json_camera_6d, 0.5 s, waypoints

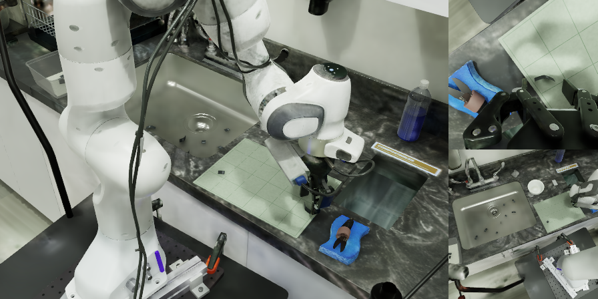R 199 122 1119, -1 78 63, -31 -60 74, 57. Camera 830, 1 -78 -63
{"arm": {"position": [0.199, 0.122, 1.119], "rotation": [-0.950, 0.188, -0.248, -0.311, -0.601, 0.737], "gripper": 0.057}}

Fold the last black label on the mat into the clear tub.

{"arm": {"position": [0.191, 0.132, 1.127], "rotation": [-0.941, 0.206, -0.267, -0.337, -0.597, 0.728], "gripper": 0.056}}
